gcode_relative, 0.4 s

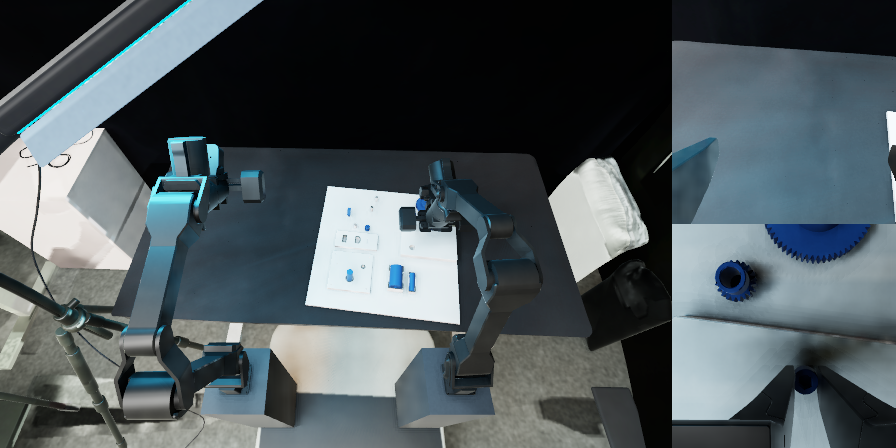R 380 -233 39, 25 0 -97, -1 -100 0, 9. L 352 252 284, 78 0 -63, 0 -100 0, 86. Camera -134 4 867, 54 2 -84, 0 -100 -2

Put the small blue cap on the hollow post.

T1 G91 G1 X-0.3 Y0.3 Z11.4 A0.2 B0.0 C0.2 S0.0
